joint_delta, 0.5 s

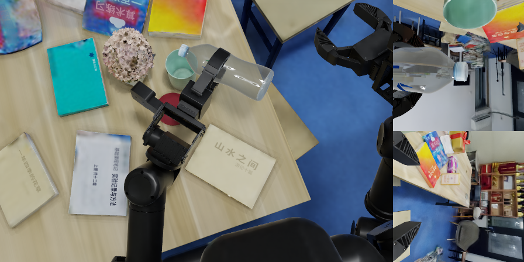R joints -1 -11 -29 -146 0 69 45, 479 -342 267, 94 24 -25, 25 -97 1, 94. L joints -6 1 -22 -110 102 26 30, 486 -114 189, 64 -76 -11, 7 -9 99, 63. Camera 162 54 1017, 22 -7 -97, -31 -95 0

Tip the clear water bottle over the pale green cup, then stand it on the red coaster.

L513603405386367423531477
